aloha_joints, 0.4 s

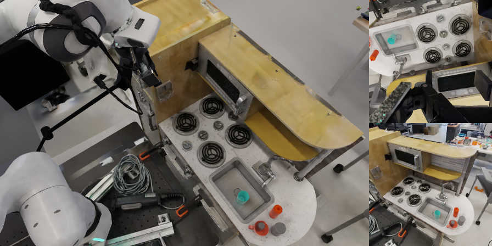R joints 3 -46 17 -143 5 114 27, 363 132 605, 28 -4 -96, 19 98 2, 59. Camera 181 -303 1152, 27 42 -86, 84 -54 0
[0.046, -0.799, 0.303, -2.487, 0.079, 1.984, 0.473, 0.67]

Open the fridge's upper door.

[0.086, -0.899, 0.676, -2.486, 0.110, 2.064, 0.852, 0.64]
